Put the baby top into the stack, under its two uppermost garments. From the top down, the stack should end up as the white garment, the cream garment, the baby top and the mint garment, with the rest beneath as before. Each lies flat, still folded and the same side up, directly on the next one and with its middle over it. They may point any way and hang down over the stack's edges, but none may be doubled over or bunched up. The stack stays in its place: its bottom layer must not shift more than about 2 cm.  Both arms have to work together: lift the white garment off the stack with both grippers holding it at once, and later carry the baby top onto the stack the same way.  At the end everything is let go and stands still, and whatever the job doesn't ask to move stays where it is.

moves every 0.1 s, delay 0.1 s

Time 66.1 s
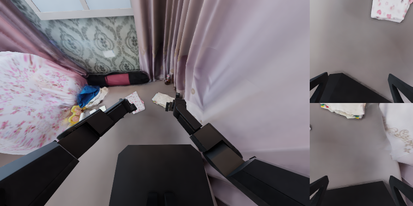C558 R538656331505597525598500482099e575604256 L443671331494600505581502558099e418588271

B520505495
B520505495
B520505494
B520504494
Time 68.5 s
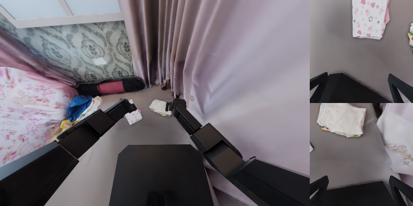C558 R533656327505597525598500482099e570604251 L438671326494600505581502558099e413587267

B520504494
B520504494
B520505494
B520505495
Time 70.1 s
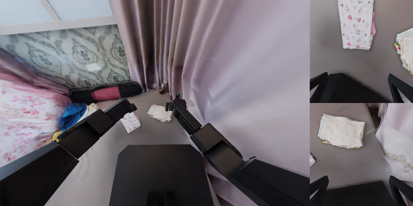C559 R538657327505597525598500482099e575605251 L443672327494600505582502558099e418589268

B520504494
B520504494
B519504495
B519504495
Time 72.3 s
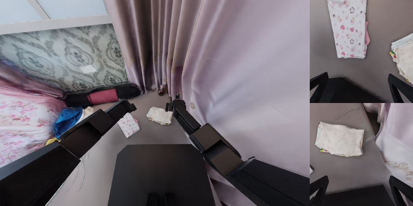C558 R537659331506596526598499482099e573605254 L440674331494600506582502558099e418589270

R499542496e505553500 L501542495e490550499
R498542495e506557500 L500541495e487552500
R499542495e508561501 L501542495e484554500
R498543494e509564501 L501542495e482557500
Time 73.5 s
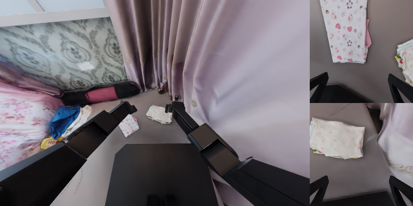C558 R538664333506596526599499483099e573604256 L442679331494600505581502559099e425590271

R499527495e512558501 L502526497e474547501
R498530496e512562501 L502529497e474551501
R499529496e512559501 L505527499e476548501
R499533496e513563501 L503531498e475552501
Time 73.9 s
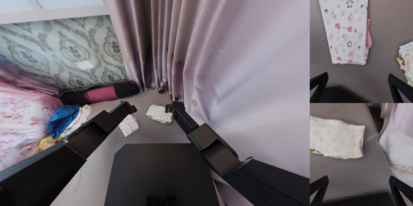C558 R538665329506597525598499482099e571606252 L441680328493600505581503559099e423592268

R499530497e512560501 L503528499e475549501
R499533495e512564501 L502532497e475553501
R498529496e512561501 L502528498e475550501
R499526495e512558501 L502525497e474547501
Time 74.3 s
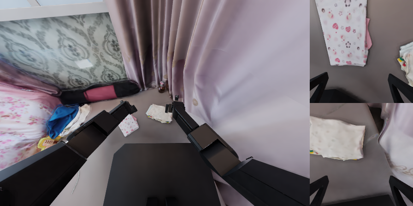C558 R536665330506596526599499483099e570605253 L439680328494600505581502558099e422591268

R498530496e512562501 L502529498e474551501
R499529497e512559501 L506527499e476548501
R499533496e512563501 L503531498e475552501
R499529496e512560501 L502528498e475549501
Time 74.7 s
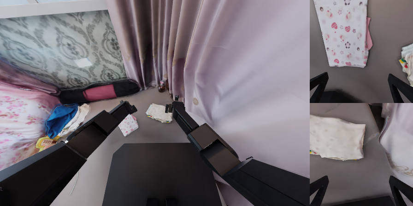C558 R539664332506597525598499483099e572605256 L442679331493600505581502559099e424591271

R499533496e512564501 L502532498e475553501
R499530496e513561501 L502529498e475550501
R499526495e513558501 L500526497e474547501
R498530496e512562501 L502529498e474551501
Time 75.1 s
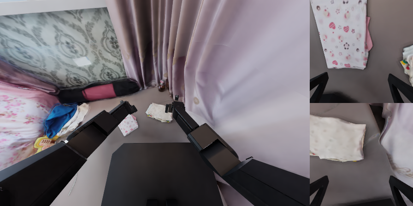C558 R540665329506597525598499482099e573605252 L443680328494600505581502559099e426591267

R499529497e512559501 L505527499e476548501
R499533496e513563501 L503531498e475552501
R499529497e512560501 L502528499e475549501
R499533495e513564501 L502531498e475553501
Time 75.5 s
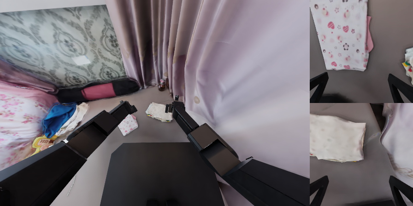C558 R537664330506597525598499483099e571604254 L441679329494600505581502559099e423590268

R498530496e513561501 L502528498e474550501
R498526495e513558501 L501525497e474547501
R498530496e512562501 L502529498e474551501
R499529497e513559501 L506527499e476549501
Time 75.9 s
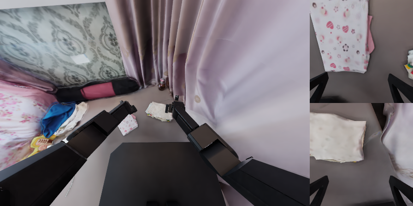C558 R536663331506597525598499482099e569604254 L439678330493600505581503559099e421590270

R499533496e513563501 L503531498e475552501
R499529496e513560501 L502528498e475549501
R499533495e513564501 L502532497e475553501
R499530496e513561501 L501529498e475550501
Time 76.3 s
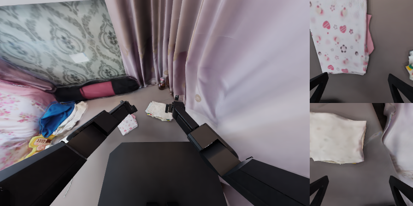C558 R538665329506597525598499481099e570605251 L441680329494600505582502557099e423591269

R499527495e513558501 L501526497e474547501
R498525496e512556501 L502523497e474545501
R499524497e513554501 L504522499e476543501
R499522497e513552501 L503521500e476542501
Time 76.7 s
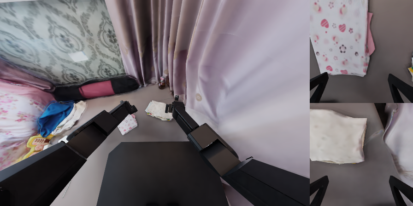C558 R536664330506597524598499481099e568605254 L440679331494600505582503558099e421591271

R499522498e512550501 L500522499e477540501
R499522498e511548501 L501521500e479539501
R501522498e511546501 L502521500e481537501
R502522499e511544501 L502521500e482536501
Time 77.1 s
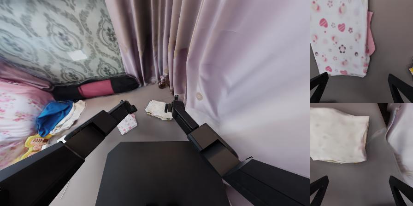C558 R536663326504597524598500482099e572605250 L442678325494600504581503559099e422591265

R504522499e511542501 L502521500e483535501
R505522499e511540500 L502521500e485534501
R505521500e511538500 L502521501e486532501
R505522500e510536500 L502520501e487531501
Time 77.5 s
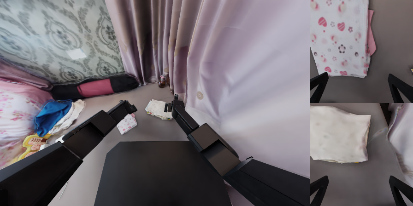C558 R535660330504597524598501482099e572604255 L441675329494600504581503559099e420589269

R505522500e509535500 L501519502e489530501
R506521500e509533500 L502518503e490528501
R505520500e509531500 L502519503e492527502
R505520501e508529500 L503519503e493526501
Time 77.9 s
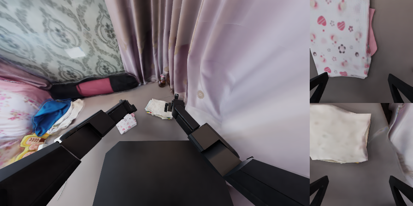C558 R535659332504597523598501483099e573605257 L441674330494600504580503559099e419589271

R505521501e506527500 L502519503e494525501
R505520501e506524500 L502517503e495523501
R506518501e506522500 L501516503e497521500
R505517501e505519499 L501515503e498518500
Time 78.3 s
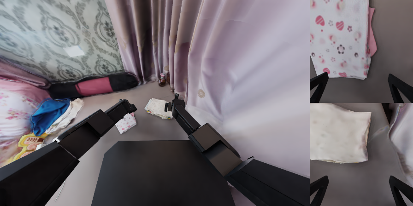C558 R537659331504597523598500482099e574607256 L443674330494600504581503559099e419590271

R505515501e504516499 L501514503e499516500
R505512501e504513499 L501511502e499513500
R505509501e504510499 L501508502e499510500
R505506501 L501505502
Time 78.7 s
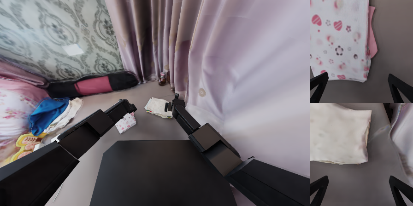C558 R533656325504597523598500482099e571603250 L440671324494600504581503558099e416587265

R505503500 L501502502
R504501500
R504501500
R504501500
R504501500
R504501500
R504502500
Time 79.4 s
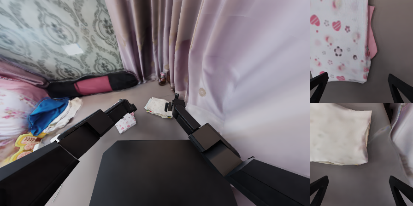C558 R533655325504597524598500482099e571603250 L440670325494600504581503558099e416587265

R503502500
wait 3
B505502498
B510503498
B515504497
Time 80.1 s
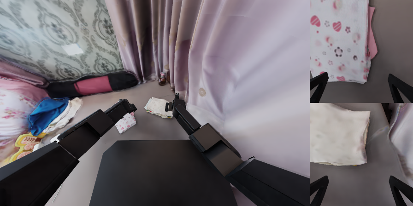C558 R534655326505597524598500482099e571603250 L439670325494600504581503558099e415587266

B518504496
B520505496
B520505496
B520505496
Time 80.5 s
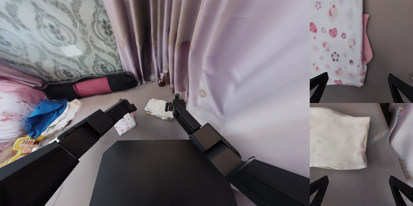C558 R536655331505597524598500482099e573602255 L441670330494600504581503558099e417586271

B520505497
B520505497
B520505496
B520505496
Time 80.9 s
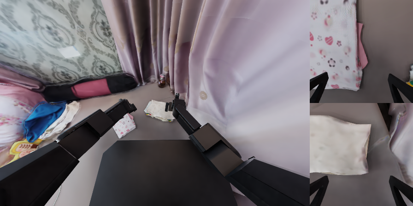C558 R537657330505597524598500482099e574605255 L442672330494600504581503558099e418588271

B520504496
B515503497
B510502499
B505501500
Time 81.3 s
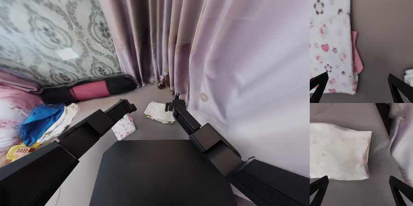C558 R537659334505597524598500482099e574607258 L442674333494600504581503558099e418590273

hold
hold
hold
L498503500501500500460
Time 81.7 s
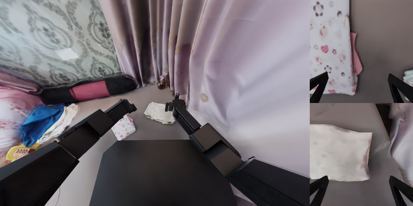C558 R536652331505597524598500481099e572600256 L440667332494600504582503557099e416583273

L497505501501499500460
L495508500500499500460
L495508499499499500476
L497508498499499499492
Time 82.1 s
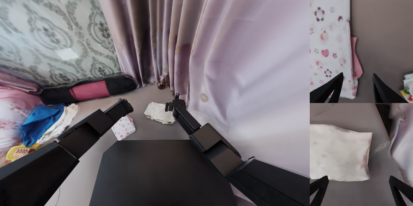C558 R536652331505597524598500481099e572600256 L438668333493600506582502558045e416584273

L500508500
L499508500500498499500
L500507500
L502507500
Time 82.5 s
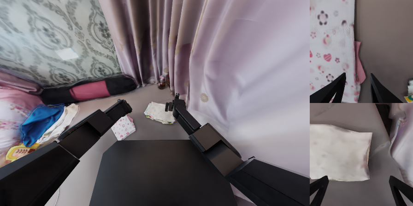C558 R536652331505597524598500481099e572600256 L436670334492599507581502558040e416584273

L501508500500499498500
L501508501
L501507500
L501507500500499499500
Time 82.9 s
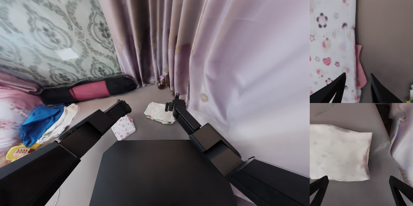C558 R536652331505597524598500481099e572600256 L434673334493599508581501558040e417584273

L501506502
L501507502500498498500
L501507501
L502507501
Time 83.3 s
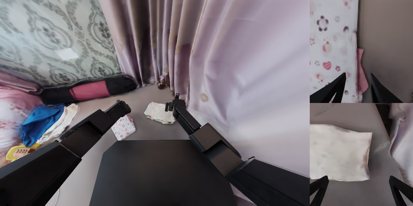C558 R536652331505597524598500481099e572600256 L432674335493599509581501559040e417584273

L501507501500499498500
L500507502
L500506501500498498500
L502507500
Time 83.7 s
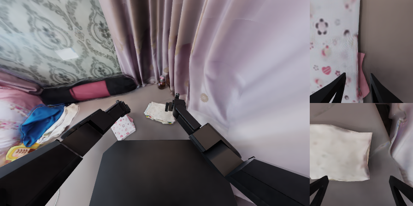C558 R536652331505597524598500481099e572600255 L431676336493599510580500559040e418584274

L504508501
L505509500
L504509500
L503509499
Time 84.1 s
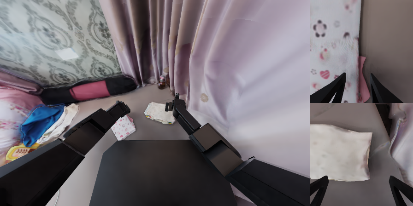C558 R536652331505597524598500481099e572600255 L430679337494599510580499560040e420584275

L504508499
L505506499
L506505499
L506505500
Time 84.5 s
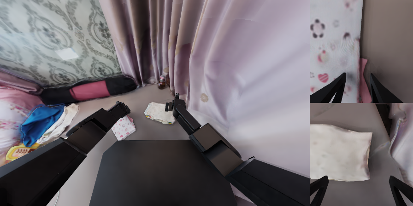C558 R536652331505597524598500481099e572600255 L430681336493599509580500560040e421584276

L506504500
L506504500
L505504500
L505504500
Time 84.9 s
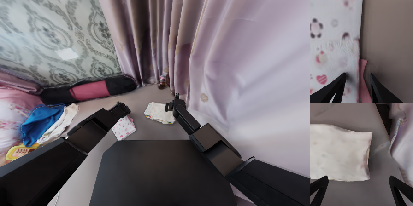C558 R536652331505597524598500481099e572600255 L430682336493599510580500560040e422584277

L506504500
L506504500
L506504500
L506504500
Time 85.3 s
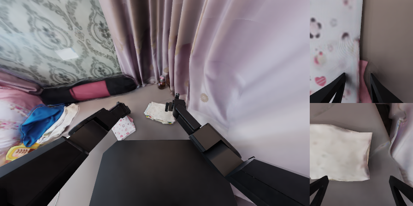C558 R536653331505597524598500481099e572600255 L430683336493599509580500560040e423584277

L506505500
L506505499
L500500500500500500500
L500500500
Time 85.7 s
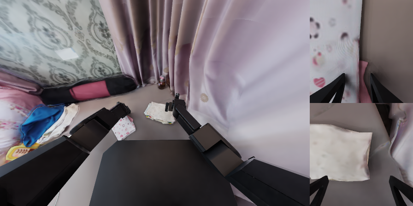C558 R536653331505597524598500481099e572600255 L430684337493599510580500560040e424584278

hold
L504501500
L503500500
L503499500
L504499501500500499486
L503500500500500499486
L501501499500500500486
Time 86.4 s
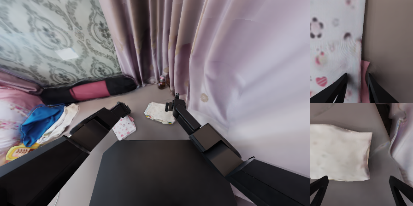C558 R536653331505597524598500481099e572600255 L431683337494599510580499560030e424584278

L500501499500500500493
hold
hold
hold
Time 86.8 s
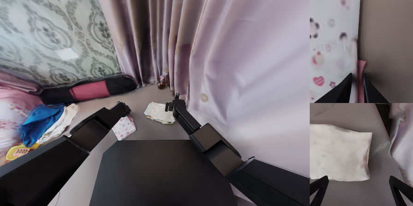C558 R536653331505597524598500481099e572600255 L431683337494599510580499560019e424584278

hold
L499502499500500500493
L500502499500500500493
L501502500500500500485
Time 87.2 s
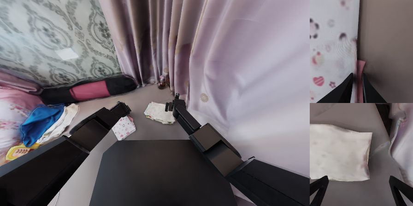C558 R536653331505597524598500481099e572600255 L431683338494599510580499560013e424584278

L502502500500500500489
L502502500500500500492
L502502500500500500492
L502502500500500500492
L502502500
L502502500
L502502500
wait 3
L502500499499500499492
L504499498499501499492
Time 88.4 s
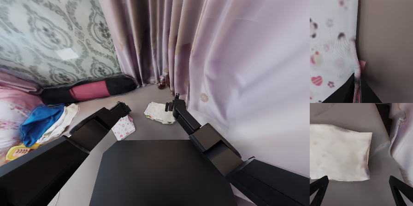C558 R536653331505597524598500481099e572600255 L431683338494599510580499560008e424584278

L505498499500505499492
L507499500500508499492
L504500499500511500492
L500500498501512501492
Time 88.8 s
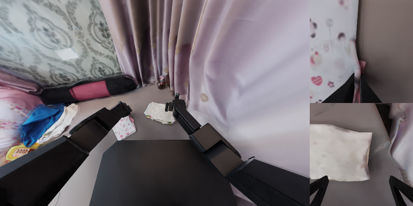C558 R536653331505597524598500481099e572600255 L434682337496600509584498555008e423584278

L500499497501514501492
L501500496500517501492
L502500496501519501492
L501500496501519501492
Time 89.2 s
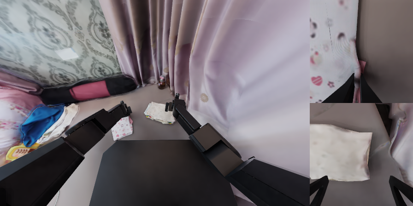C558 R536653331505597524598500481099e572600255 L435682336498599510593498537009e420583277

L500500494500520500492
L499500493500522501492
L496499493500523501492
L496500492500523501492
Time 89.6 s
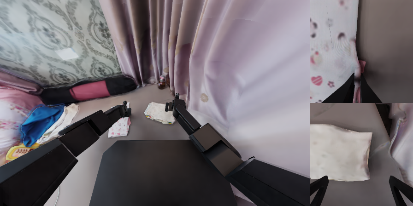C558 R536653331505597524598500481099e572600255 L435682334502599511600497508009e416581276

L494499493501523502492
L494499494501524501492
L493499495500525501492
L490498496500524501492
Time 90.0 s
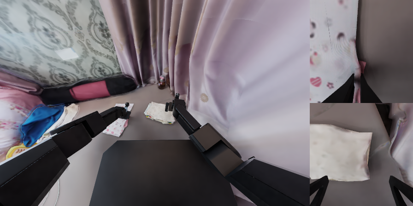C558 R536653331505597524598500481099e572600255 L434683330506599509596497474009e412579276

L486499497501523502492
L478500497501522503492
L476500498500522503492
L476499500500521503492
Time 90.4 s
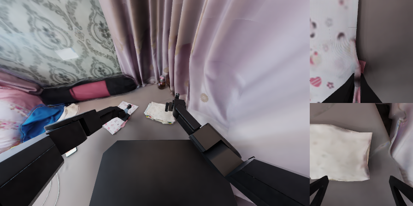C558 R536653331505597524598500481099e572600255 L433683328511599507581496441008e410575279

L476499501501520503492
L475499501501520503492
L474499501500519503492
L475499503500517504492
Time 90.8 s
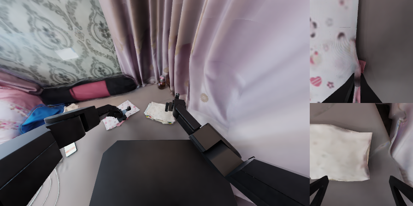C558 R536653331505597524598500481099e572600255 L428683327513599505559496419008e411571283

L478500504500516504492
L485501504500516502492
L490501505500514502492
L489500506501512502492
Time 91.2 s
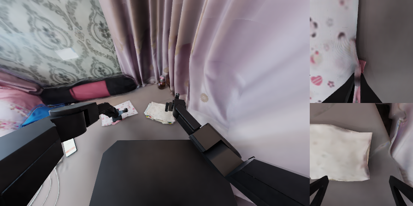C558 R536653331505597524598500481099e572600255 L420682327512599502538497408008e415569288

L489499505501510502492
L489499504500508503492
L494500504500506502492
L497500505500504502492
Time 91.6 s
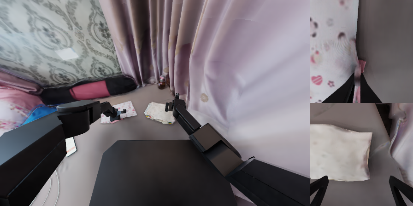C558 R536653331505597524598500481099e572600255 L416682327512599501526498403008e420568291

L498500504500503501492
L498499504
L498499504500501502516
L500499504500501501516
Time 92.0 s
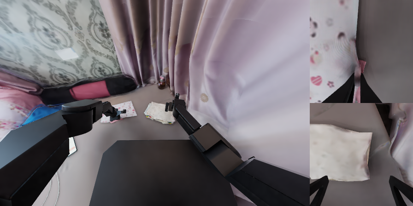C558 R536653331505597524598500481099e572600255 L416683327512599501524498403009e422569292

L500499504501501501514
L500499503
L503499502
L502500501
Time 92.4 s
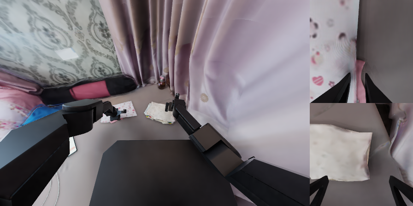C558 R536653331505597524598500481099e572600255 L416682328511599500523498403023e423569292

hold
hold
hold
hold
hold
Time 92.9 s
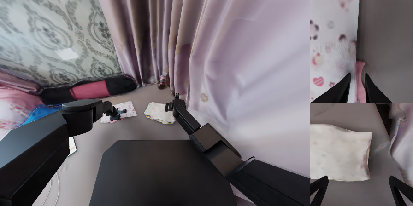C558 R536653331505597524598500481099e572600255 L416682328511599501522498403023e422569292

hold
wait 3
R500501500500500500460 L500492500
R500501500500500500460 L500483500
R501502500500500500464 L509477503501497496500
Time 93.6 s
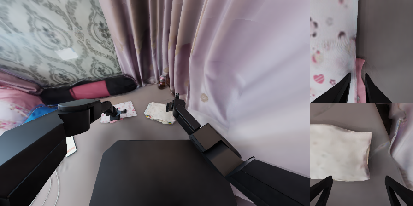C558 R536653331505597524598500481075e572600255 L415680328508600500522498402023e418567291

R501503500499500500485 L518479505501496496500
R503506500498500500494 L537483507501493495500
R504507501497500501500 L547484511501489494500
R507510501495501501493 L555486513501486493506
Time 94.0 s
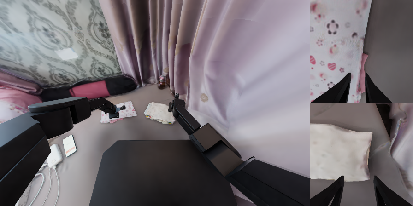C558 R537660333504597523599500483047e574607258 L420679331508600503535500406023e408568288

R509511503494501501495 L556488512502484494506
R510510506495500501493 L557491508501484494506
R511509506495500500495 L560492505501485493500
R512509504495501500495 L561495509502485494500
